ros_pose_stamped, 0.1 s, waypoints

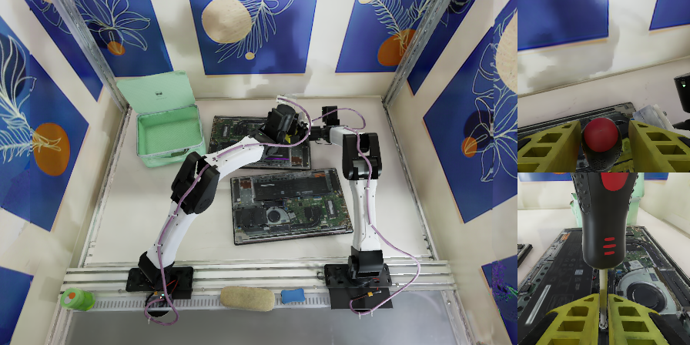R 525 -113 58, 7 99 -14, 100 -7 -1, 5. L 528 -111 181, 89 -29 -36, -31 -95 -1, 37. Camera -164 -9 951, 50 0 -86, -2 -100 -1
right_pose: {position: {x: 0.5254, y: -0.1133, z: 0.0577}, orientation: {x: -0.555, y: -0.510, z: -0.478, w: 0.451}}
right_gripper: {position: 0.0047}
left_pose: {position: {x: 0.5282, y: -0.1108, z: 0.1811}, orientation: {x: 0.815, y: -0.134, z: 0.558, w: 0.083}}
left_gripper: {position: 0.0371}

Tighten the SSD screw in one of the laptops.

right_pose: {position: {x: 0.5256, y: -0.1132, z: 0.0577}, orientation: {x: -0.560, y: -0.508, z: -0.476, w: 0.450}}
right_gripper: {position: 0.0016}
left_pose: {position: {x: 0.5277, y: -0.1112, z: 0.1714}, orientation: {x: 0.819, y: -0.139, z: 0.551, w: 0.082}}
left_gripper: {position: 0.0000}
